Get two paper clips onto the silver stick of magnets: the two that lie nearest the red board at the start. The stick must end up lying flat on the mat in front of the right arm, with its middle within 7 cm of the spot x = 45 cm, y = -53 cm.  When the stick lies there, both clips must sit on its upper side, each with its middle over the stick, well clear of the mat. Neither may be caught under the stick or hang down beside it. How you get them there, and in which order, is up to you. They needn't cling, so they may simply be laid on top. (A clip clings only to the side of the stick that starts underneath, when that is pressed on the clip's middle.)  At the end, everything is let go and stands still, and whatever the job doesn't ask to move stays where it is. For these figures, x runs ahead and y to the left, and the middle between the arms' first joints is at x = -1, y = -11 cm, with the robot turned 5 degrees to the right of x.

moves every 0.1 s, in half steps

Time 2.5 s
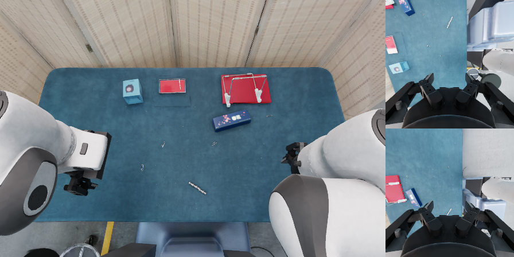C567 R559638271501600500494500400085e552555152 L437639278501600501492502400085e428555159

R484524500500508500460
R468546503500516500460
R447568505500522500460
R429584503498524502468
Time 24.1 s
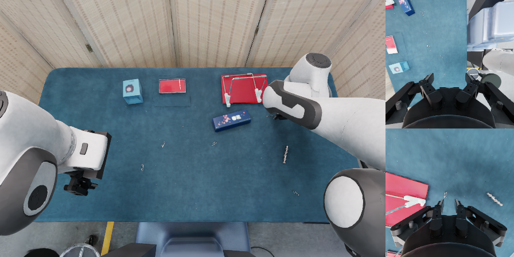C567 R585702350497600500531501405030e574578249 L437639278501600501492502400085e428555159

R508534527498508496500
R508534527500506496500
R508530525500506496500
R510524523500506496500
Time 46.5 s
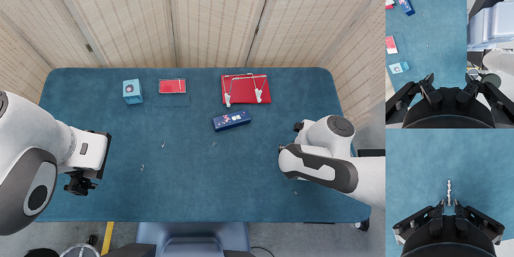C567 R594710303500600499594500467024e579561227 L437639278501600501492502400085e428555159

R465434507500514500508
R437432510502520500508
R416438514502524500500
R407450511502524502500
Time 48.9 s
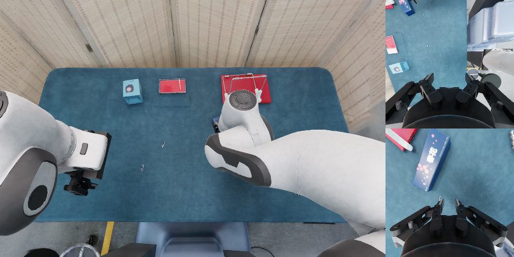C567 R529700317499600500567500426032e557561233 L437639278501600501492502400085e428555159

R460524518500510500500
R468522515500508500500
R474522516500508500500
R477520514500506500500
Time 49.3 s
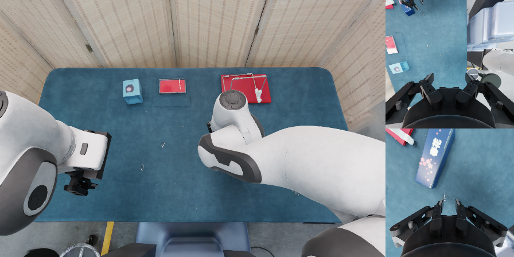C567 R524703318499600499564500423032e555563236 L437639278501600501492502400085e428555159

R479518514
R485514513
R489516511
R491518509
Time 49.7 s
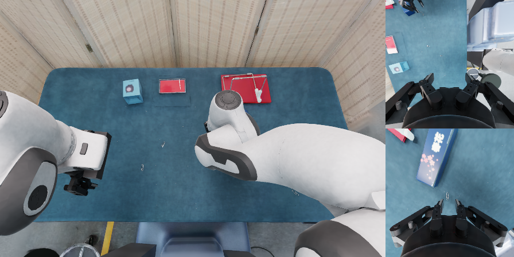C567 R522705319499600499563499422032e554564238 L437639278501600501492502400085e428555159

R491520509
R491518509
R493514509
R495510510
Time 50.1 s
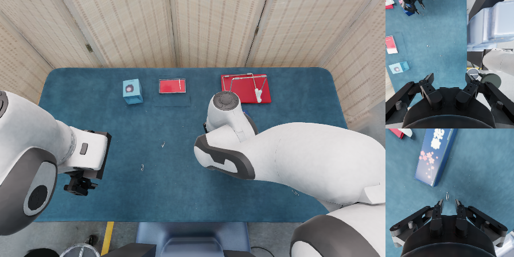C567 R521706319500600498563499422032e554566240 L437639278501600501492502400085e428555159

R497506510
R497504510
R497504510
R497504506
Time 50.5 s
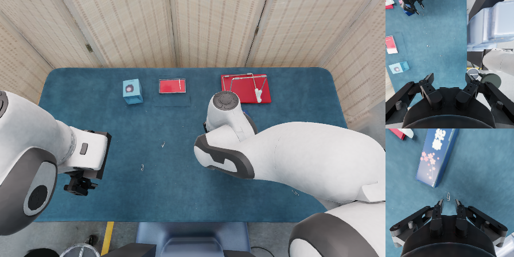C567 R521707320500600499563499422032e554566240 L437639278501600501492502400085e428555159

R498504504
hold
hold
hold
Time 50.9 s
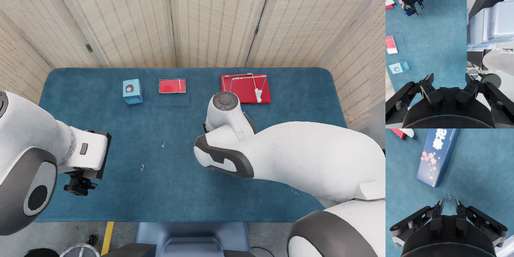C567 R521707320499600499563500422032e553566241 L437639278501600501492502400085e428555159

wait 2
R506508505500506500500
R509514507500510500500
R509516509500508500500
R507520507
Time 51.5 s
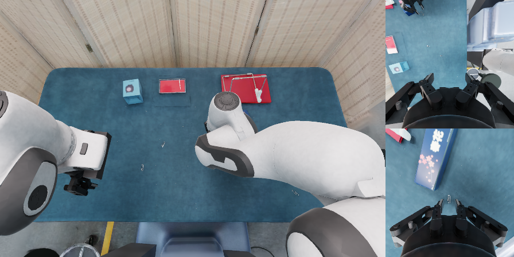C567 R522709321499600499560500420032e554567242 L437639278501600501492502400085e428555159

R502522504
R500522502
R498520502
R498516502
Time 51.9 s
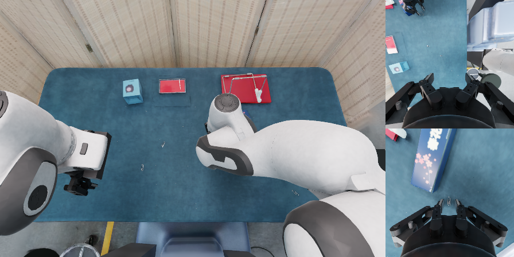C567 R522712321499600499560500420032e554569243 L437639278501600501492502400085e428555159

R498512502
R498510502
R498508502
R500506502
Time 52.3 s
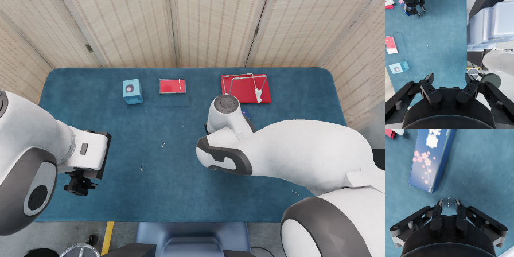C567 R522713321499600499560500420032e553570244 L437639278501600501492502400085e428555159

R500504502
hold
hold
hold
R500500502500500500468
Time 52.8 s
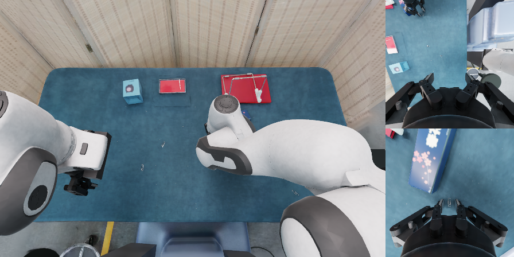C567 R522713322499600499560500420032e553570245 L437639278501600501492502400085e428555159

R500500500500500500468
R500502500500500500468
R500502500500500500483
hold
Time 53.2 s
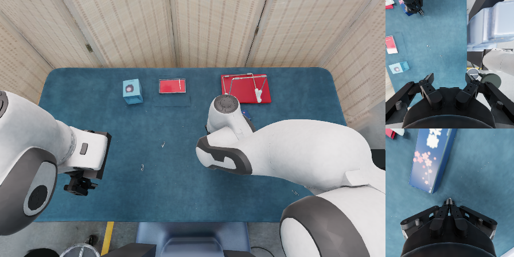C567 R522713322499600499560500420001e553570245 L437639278501600501492502400085e428555159

hold
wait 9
R500500498500500500530
R500500498500500500530
R500500498500500500530
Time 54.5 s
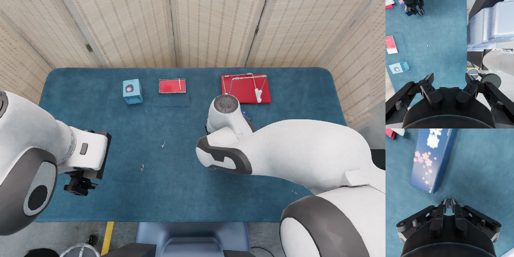C567 R522714322499600499560500420020e553570245 L437639278501600501492502400085e428555159

R500500498500500500518
R500498500500500500506
R500494500
R500494500
R500494500
R500494500
R500494500
R500496500
R500496500
hold
R500500500
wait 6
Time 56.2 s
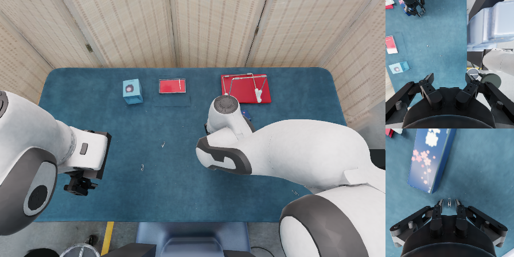C567 R522714322499600499560500420032e553570245 L437639278501600501492502400085e428555159

R500500500500500500468
R500500500500500500468
R500500500500500500468
R502502498500502500483
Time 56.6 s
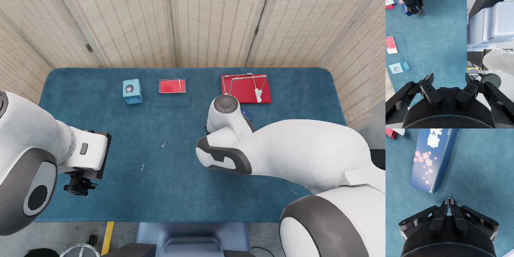C567 R522714322499600500560500420007e553570245 L437639278501600501492502400085e428555159

R502504496498502500493
R502504496498500500493
R500504496498500500493
R500504496
R500504496
R500504496
R500504496
R500504496
R500504496
R500504496
R500504496
R500504496
R500504496
R500504496
R500504496
R500504496
R500504496
R500504496
R500504496
R500504496
R500492496
R500480496
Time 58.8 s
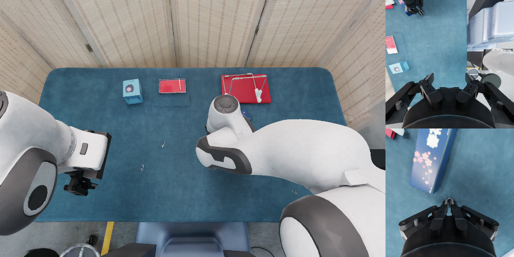C567 R522714322499600499559500419007e553570245 L437639278501600501492502400085e428555159

R519460494500492500493
R533440495500484500493
R557432495502478502493
R579428491504476504493
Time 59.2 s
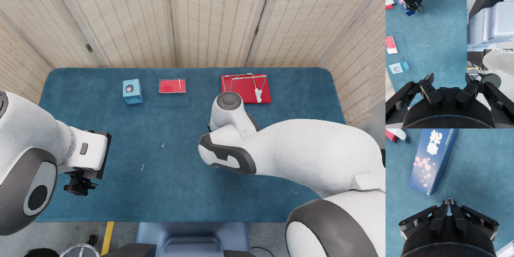C567 R527710321501600497565497424007e555568243 L437639278501600501492502400085e428555159

R586432486504476504493
R590444480504478504493
R588452478504478504493
R586458478504476504493
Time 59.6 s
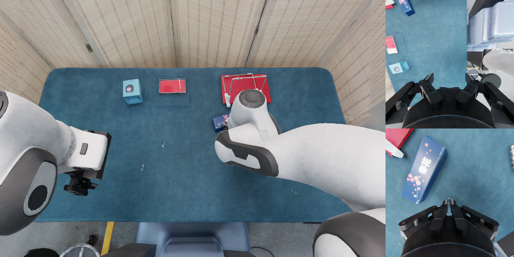C567 R542706320502600497573497432007e561564238 L437639278501600501492502400085e428555159

R558464483504482504493
R560466485504484504493
R564468486505482507493
R576468485505480507493
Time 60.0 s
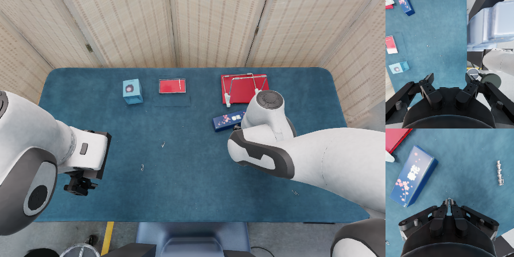C567 R553705317501600497579497438007e564562235 L437639278501600501492502400085e428555159

R559470487506484505493
R565472488506484505493
R565474490506482505493
R575474489508480505493
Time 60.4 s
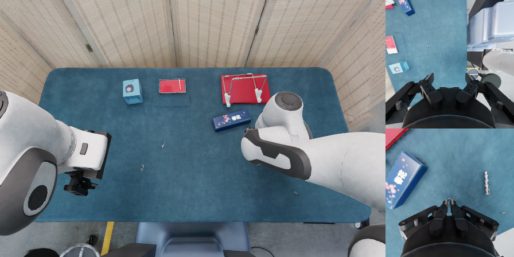C567 R564704315501600496584497445007e568562233 L437639278501600501492502400085e428555159

R559474491508486505493
R565478492508486505493
R567480492508484503493
R577482491508480503493
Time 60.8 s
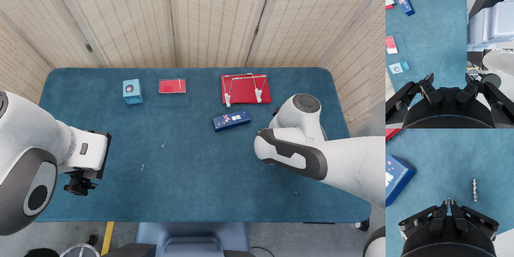C567 R575704313501600495588497452007e572561231 L437639278501600501492502400085e428555159

R561482494508484503493
R567488494508484503493
R565492496508484503493
R564494498510484503493
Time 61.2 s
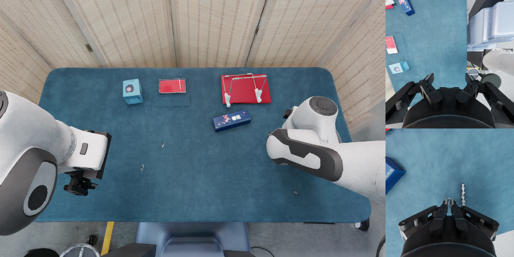C567 R584704311501600495591497458007e575561230 L437639278501600501492502400085e428555159

R552496501510488503493
R544500504510488503493
R533504507508488503493
R529506509508490503493
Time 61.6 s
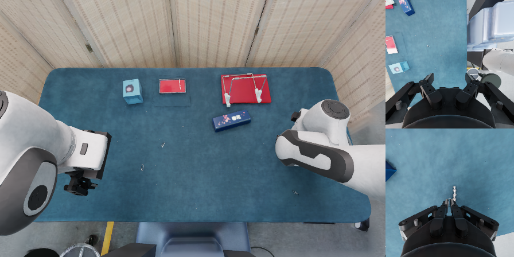C567 R592705309500600495593498463007e578562229 L437639278501600501492502400085e428555159

R527506513508490503493
R527504515510492501493
R524500518510492501493
R522500520510494501493
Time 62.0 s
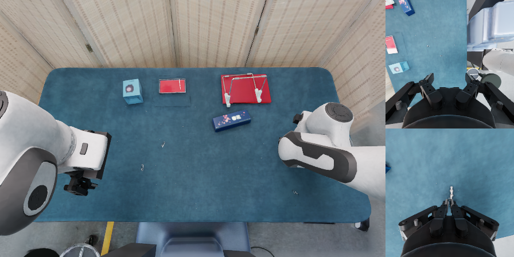C567 R594707308500600495594499465007e579563229 L437639278501600501492502400085e428555159

R520502520508496501493
R520506520508496501493
R518506522508496501493
R516502524510496499493
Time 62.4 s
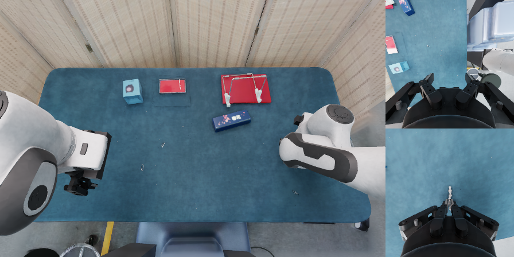C567 R595709307499600495594499465007e580563230 L437639278501600501492502400085e428555159

R516498526510496499493
R514494525510496499493
R514492523508496499493
R514490523508496499493
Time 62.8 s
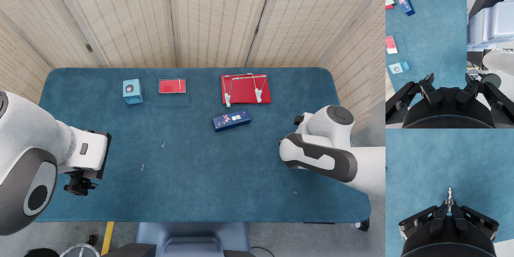C567 R596709308499600496594500466007e581564230 L437639278501600501492502400085e428555159

R512492519506496499493
R509496513
R503498506
hold
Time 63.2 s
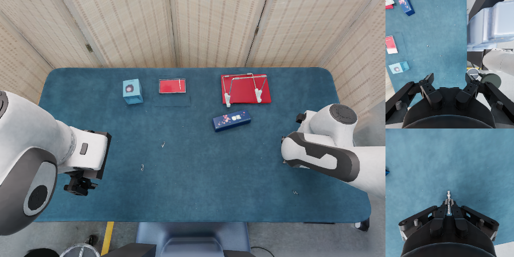C567 R598708310500600499594500467007e581564230 L437639278501600501492502400085e428555159

hold
R496500502
hold
hold
hold
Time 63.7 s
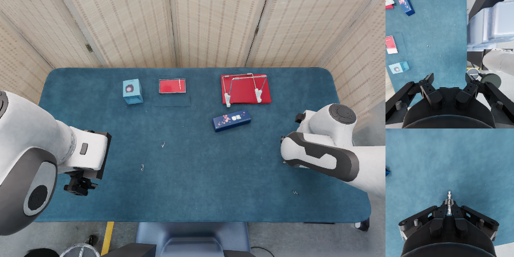C567 R597708311500600499594500467007e581564230 L437639278501600501492502400085e428555159

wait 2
R500504498
R500508498
R500510498
R500510498
R502510500
R502508502
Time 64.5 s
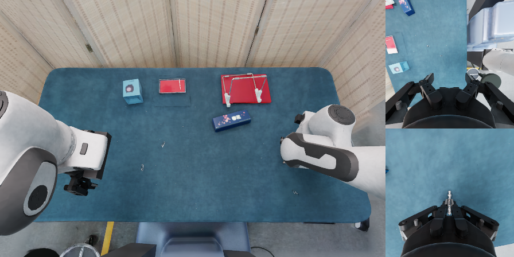C567 R597709310499600498595500468007e582565231 L437639278501600501492502400085e428555159

R504506502
R504504502
R504502500
R504502500
hold
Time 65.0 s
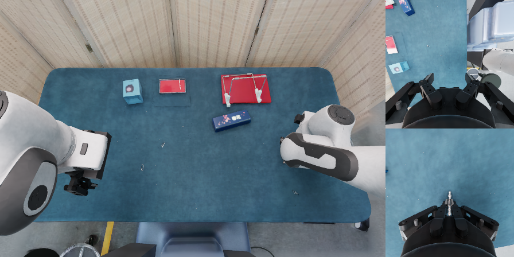C567 R597710310499600498595500468007e582565231 L437639278501600501492502400085e428555159

hold
hold
hold
hold
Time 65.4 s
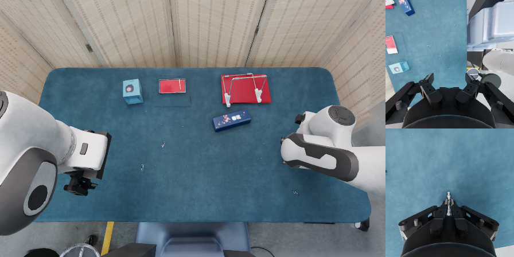C567 R598710310499600499595500467007e582565231 L437639278501600501492502400085e428555159

hold
hold
hold
hold
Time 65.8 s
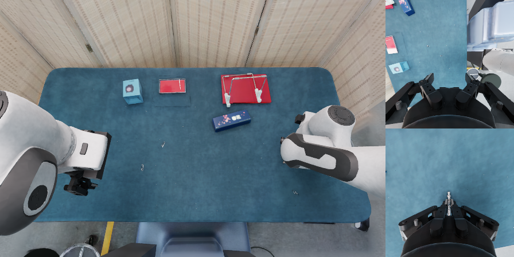C567 R597710310499600499594500467007e582565231 L437639278501600501492502400085e428555159

hold
hold
hold
hold
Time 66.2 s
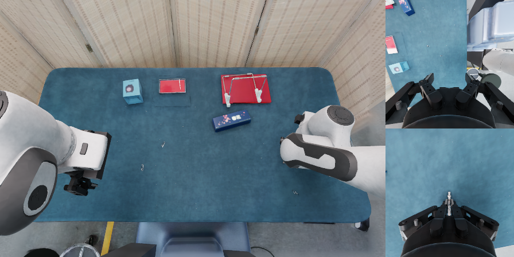C567 R597710310500600499594500467007e582565232 L437639278501600501492502400085e428555159

R500498500500500500519
R500498500500500500519
R500498500500500500519
R500498500500500500510
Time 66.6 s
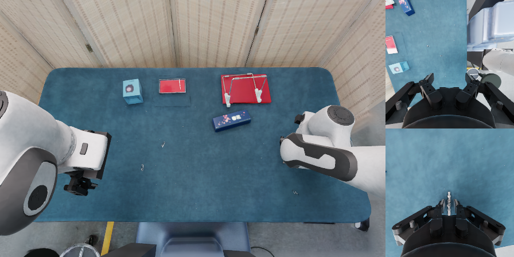C567 R597710310500600499594500467026e582565232 L437639278501600501492502400085e428555159

hold
hold
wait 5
R500486500500500500540
R500474500500500500540
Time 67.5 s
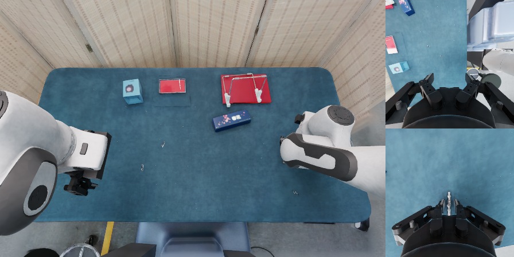C567 R597710311500600499594500467033e582565231 L437639278501600501492502400085e428555159

R500452498500500500540
R498430496500500500540
R495420491498500502534
R493418489498500504521
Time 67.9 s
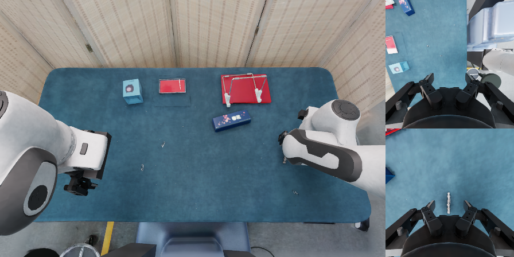C567 R598703312502600500594498467080e579562228 L437639278501600501492502400085e428555159

R491432485497500506509
R492450481497498506500
R490474479497498506500
R490490477497498506500
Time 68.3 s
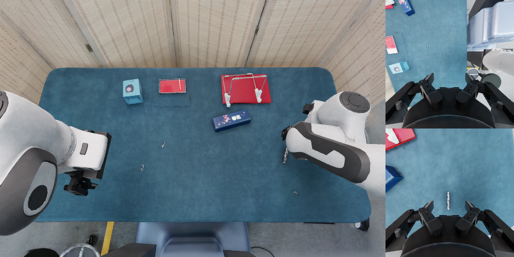C567 R599695313503600500594497466085e576559224 L437639278501600501492502400085e428555159

R488498477497498508500
R488500477497498508500
R488498479497498508500
R488498481497498508500
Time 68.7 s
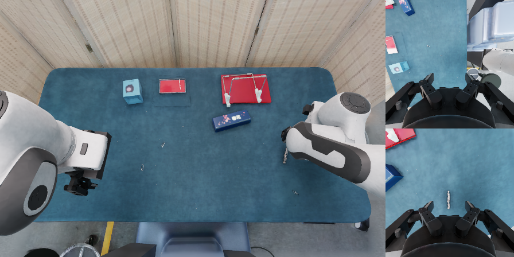C567 R598695312501600500594499467085e576559224 L437639278501600501492502400085e428555159

R490496483497498506500
R495494487
R497494492
R498496498
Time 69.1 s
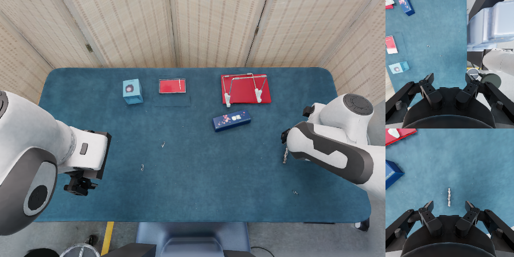C567 R597695310499600499595500467085e576558223 L437639278501600501492502400085e428555159

hold
hold
hold
hold
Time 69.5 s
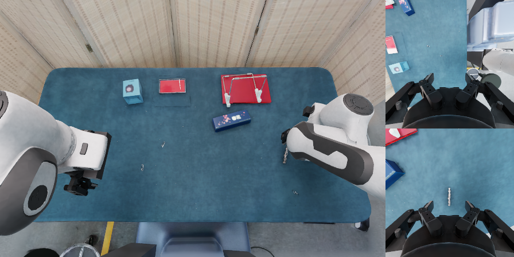C567 R597694310500600499595500468085e576558222 L437639278501600501492502400085e428555159

hold
hold
hold
hold
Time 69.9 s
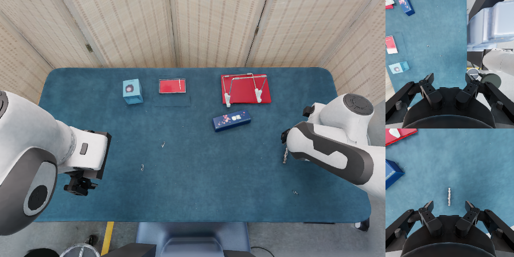C567 R597694310500600499595500468085e576558222 L437639278501600501492502400085e428555159

hold
hold
hold
hold
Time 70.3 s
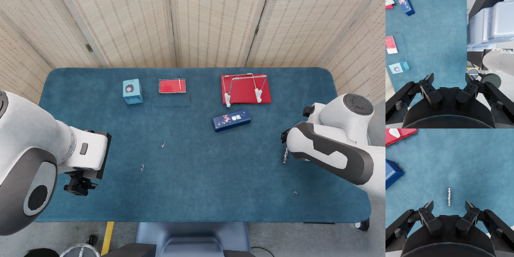C567 R597694310500600499595500468085e576558222 L437639278501600501492502400085e428555159

done
